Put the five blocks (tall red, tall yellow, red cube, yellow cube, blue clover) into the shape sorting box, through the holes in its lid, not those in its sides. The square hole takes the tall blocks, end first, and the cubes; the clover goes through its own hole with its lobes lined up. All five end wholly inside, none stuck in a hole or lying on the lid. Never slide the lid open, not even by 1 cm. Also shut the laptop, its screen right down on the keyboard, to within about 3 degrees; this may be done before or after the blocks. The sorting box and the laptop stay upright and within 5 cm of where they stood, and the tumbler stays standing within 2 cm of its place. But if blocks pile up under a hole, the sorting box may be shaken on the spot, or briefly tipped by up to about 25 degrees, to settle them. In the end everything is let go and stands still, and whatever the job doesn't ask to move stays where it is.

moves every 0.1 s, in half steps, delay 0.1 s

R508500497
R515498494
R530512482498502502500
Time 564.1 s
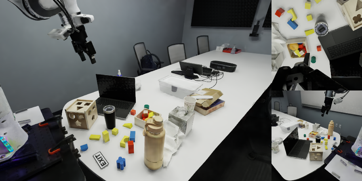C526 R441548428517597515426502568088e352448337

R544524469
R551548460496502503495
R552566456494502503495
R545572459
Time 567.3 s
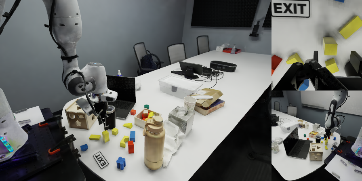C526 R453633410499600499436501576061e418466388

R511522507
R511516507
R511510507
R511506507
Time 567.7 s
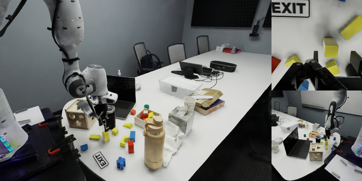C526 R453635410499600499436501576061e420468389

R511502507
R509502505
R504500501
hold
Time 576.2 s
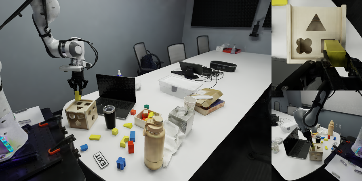C526 R402609465495595470401500517029e391460403

R505520503504500499490
R503522506
R503522508
R501520510
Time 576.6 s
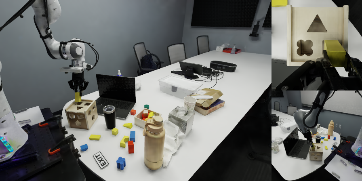C526 R402612464495595469401500517029e392462404

R502518512506500499490
R500518512506500499490
R500516512506500499490
R500516512506500501490
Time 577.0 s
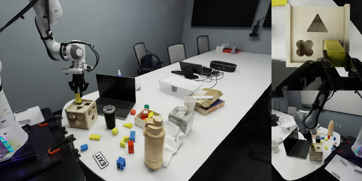C526 R402613464495595469401500517029e392463405

R501518510506500501490
R501518510508500501490
R501518508508500499490
R501518508508498499490
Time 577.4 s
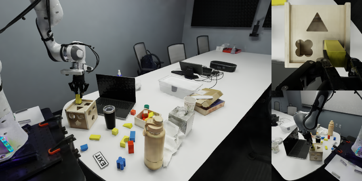C526 R402615464495595469401500517029e393464406

R501516506506498499490
R499514506506500501490
R499510506506500501490
R499508508508500501490
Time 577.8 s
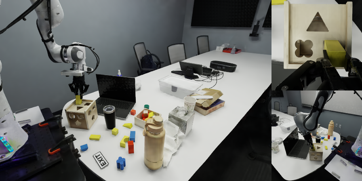C526 R402616464495595469401500516029e393464407

R499506510508500499490
R499506508508500499490
R499506506506500499490
R500504502
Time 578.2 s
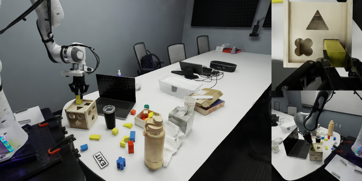C526 R402617465495595470401500516029e393464407

hold
hold
hold
hold
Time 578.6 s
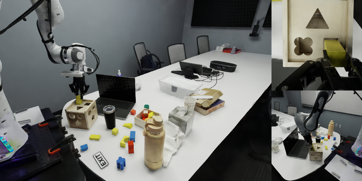C526 R402617465495596471401500516029e393464407

hold
hold
hold
hold
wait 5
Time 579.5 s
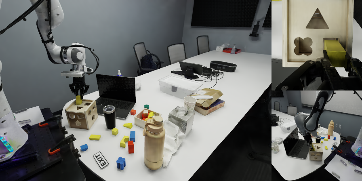C526 R402617465495596472401500516029e393464407

hold
R500500498500500500514
R500502498500500502511
R498502498500500502511
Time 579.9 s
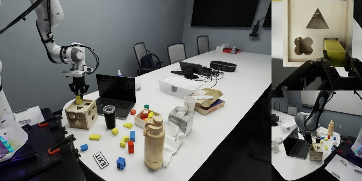C526 R402617465495596472401500516035e393464407

hold
hold
hold
hold
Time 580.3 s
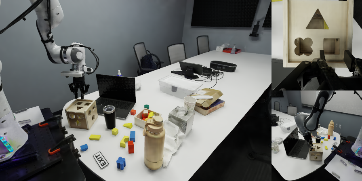C526 R402617464495596472401500516040e393464407

hold
hold
hold
hold
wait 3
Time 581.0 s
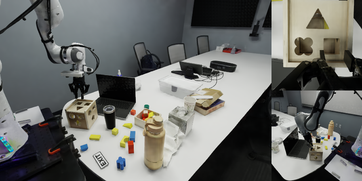C526 R402617465495596472401500516040e393464406

hold
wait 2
R505496491
R510492482500502500500
R529486460504508497500
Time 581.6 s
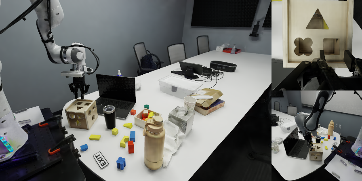C526 R403617464494596472401499516040e393463405

R542480441506514497500
R539480446506514497500
R546480439508518497500
R552482436510522497500
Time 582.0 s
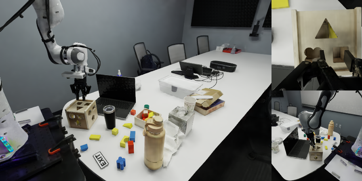C526 R408616457493597475403499524040e395461401

R557484429509524495500
R564488424511528494505
R566490424511530494505
R566490424513530492505
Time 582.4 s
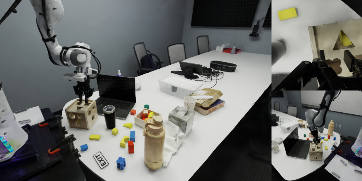C526 R418615447491598482407499537045e396457395

R567492428513530492500
R567494430511530492500
R567496432511532492500
R569498434511532490500
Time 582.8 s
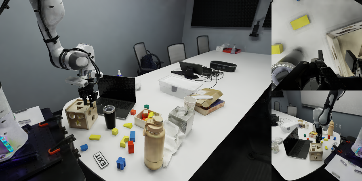C526 R428616436493599489415499552045e398455389

R570500436511532490500
R570500436511530490500
R570502438511530490505
R572504437509530491505
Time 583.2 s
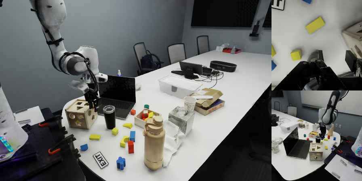C526 R439617426496600496425500566047e401455385

R574504439509532491500
R576508441508532489500
R576514441508530489500
R577518443507530489500
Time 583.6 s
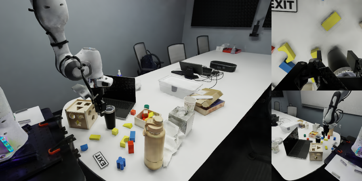C526 R450617417502600502437500578050e405455382

R577526443507530489500
R579530444505530489500
R579534444505530489500
R581538448505530489506
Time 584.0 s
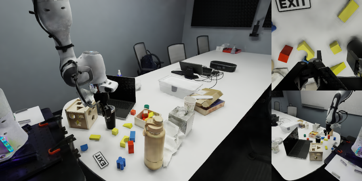C526 R460619407508600505451500587050e411457379

R586540451505532489506
R589542455505532489505
R589550459505532489500
R586556466505532489500
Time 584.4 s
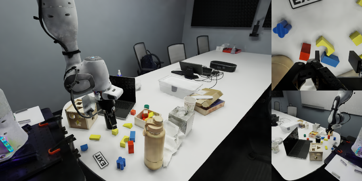C526 R472622398516599505465501594056e418461378

R581560472505530491500
R563552485503522493500
R553552492503518495500
R546548499501514496500
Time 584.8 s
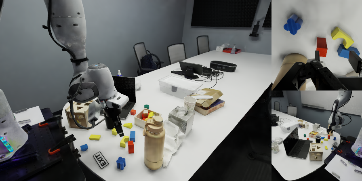C526 R480627392521598504476501597057e425467377

R542546500502512498500
R538542501502512498500
R536540501502510498500
R533534501502508498500
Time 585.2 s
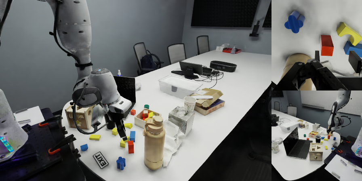C526 R484631390523597504481501598057e429471378

R529534502502506498500
R525534505502506500500
R525534505
R523532507
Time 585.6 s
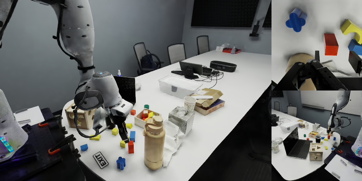C526 R486633389524597503483501599057e431474378

R521528509
R516524512
R514520512
R512518512
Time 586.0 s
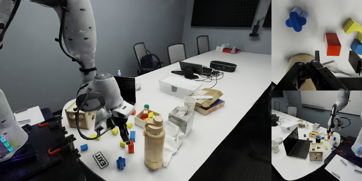C526 R487635389524597503483501599057e433475378

R512516510
R512516510
R509516509
R507512507
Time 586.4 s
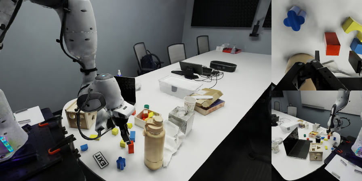C526 R488636390524597504484500599057e433477378

R505508503
hold
hold
R498496498
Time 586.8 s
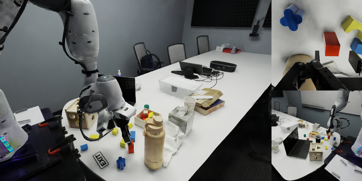C526 R489637390524597504484500599057e434478378

R498496498
R498496498
R496496499
R496496499
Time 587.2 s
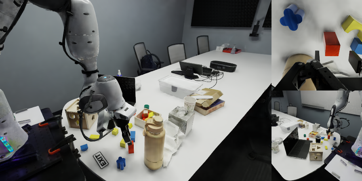C526 R489637390523597504484500599057e434478378

R496496499
R496496499
R496496499
R496496499
R496496499
R496496499
R496496499
R498496498
R498496500
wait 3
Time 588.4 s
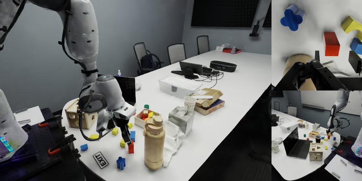C526 R489637390524597504484500599057e434478378

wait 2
R502506500
R504510501
R507520503
R511528505
R513538504
R517548506
R521552507
R523556507
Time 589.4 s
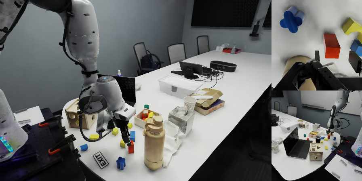C526 R489639390523597504484500599057e435480378

R525554507
R525552507
R523546505
R523540505
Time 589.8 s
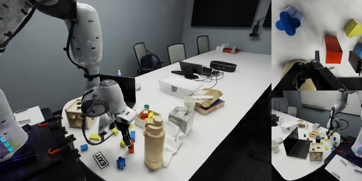C526 R490644391522598503484500599057e438483379

R521532505
R519526503
R517522504
R517520504
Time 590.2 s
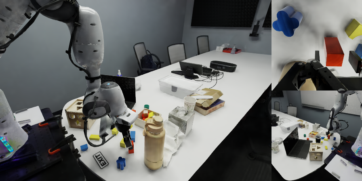C526 R490646391522598503484500599057e439485380

R517518504501500496460
R517518504501500496460
R512518502501500496460
R508516501501500496460
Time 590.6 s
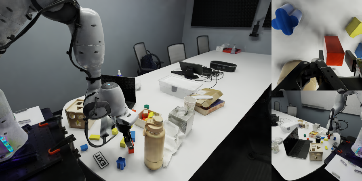C526 R491647391523597503484500599035e439486380

R504510501502500498466
R500506502500500500471
R498506502500500502471
R498506502500500502471
